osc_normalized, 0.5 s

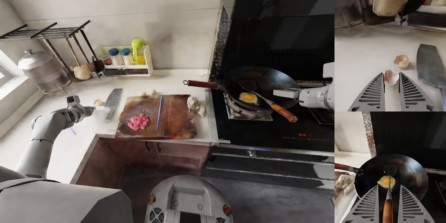R 509 -349 257, 78 13 -61, 17 -99 0, 53. L 551 664 36, 70 32 -64, 43 -90 1, 39. Base. Head 9 51. Camera 46 33 663, 63 15 -77, 13 -99 -9

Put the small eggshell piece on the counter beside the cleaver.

[0.000, 0.000, 0.000, 0.000, 0.000, 0.000, 0.08, 0.000, 0.011, -0.059, 0.005, 0.003, 0.012, 0.06, 0.000, 0.000, 0.000, 0.000, 0.000]
